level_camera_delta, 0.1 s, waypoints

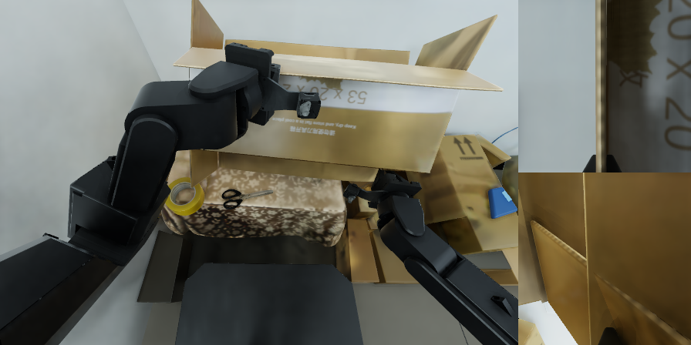R 306 448 265, 16 16 97, 4 -99 15, 0. L 23 221 323, 47 25 85, -5 97 -26, 4. Base. Camera 653, -1 87 49, 100 1 0

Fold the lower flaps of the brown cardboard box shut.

R500496498500500500500 L502499501501501499496 B500500500
